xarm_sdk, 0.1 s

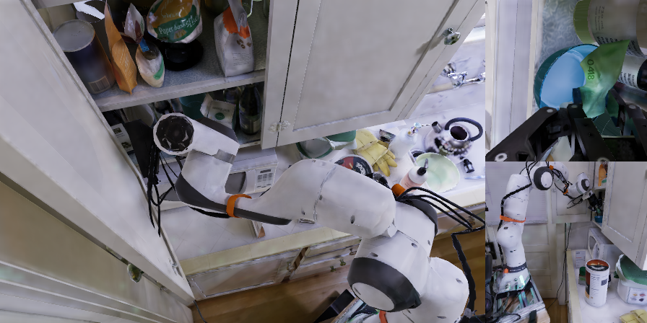R 750 116 451, 51 -18 -84, 79 -29 54, 28. Camera 223 304 1314, 35 -29 -89, -64 -77 0
arm.set_servo_cartesian([749.7, 115.8, 451.0, 147.4, -0.3, 70.2])
arm.set_gripper_position(279)

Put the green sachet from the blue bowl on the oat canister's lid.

arm.set_servo_cartesian([743.6, 110.0, 459.7, 146.0, -0.1, 69.7])
arm.set_gripper_position(0)
